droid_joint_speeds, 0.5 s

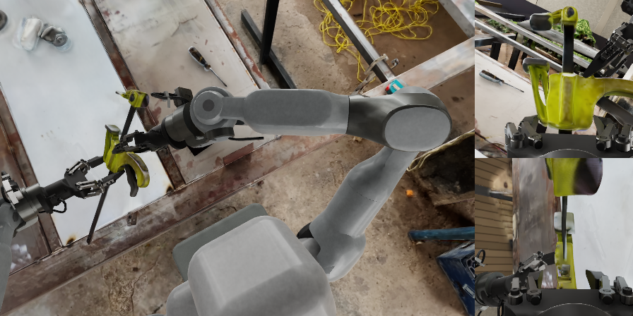R joints 90 55 -101 111 -148 -16 23, 437 94 332, 31 73 -61, -4 -63 -78, 61. L joints 86 32 -45 -101 -109 12 59, 436 139 289, 13 -94 -32, -88 -26 40, 79. Camera 87 -35 1103, 25 -14 -96, -48 -88 0

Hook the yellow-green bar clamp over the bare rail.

[0.00, 0.07, -0.05, -0.01, 0.01, 0.00, -0.08, 0.33, 0.00, 0.00, 0.00, 0.00, 0.00, 0.00, 0.00, 0.55]
